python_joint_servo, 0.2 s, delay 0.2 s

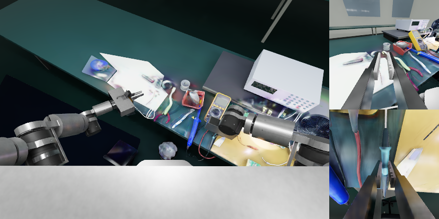R joints 130 -83 7 57 47 -65 -97, 366 -281 26, 0 1 -100, -44 -90 0, 10. L joints -115 -98 151 -6 0 -52 -19, 557 130 158, 56 -80 -22, -82 -57 1, 12. Torso joints 33. Base. Camera 83 2 869, 47 0 -88, 0 -100 0
right.servo_j([2.276, -1.455, 0.123, 0.990, 0.813, -1.133, -1.696])
right.gripper.move(0.010)
left.servo_j([-2.015, -1.704, 2.641, -0.102, -0.005, -0.901, -0.338])
left.gripper.move(0.012)
torso.move(0.033)
base.move(0.000, 0.000, 0.000)

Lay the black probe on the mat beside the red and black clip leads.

right.servo_j([2.245, -1.244, 0.194, 1.346, 0.767, -1.280, -1.654])
right.gripper.move(0.000)
left.gripper.move(0.011)
base.move(0.000, 0.000, -0.002)
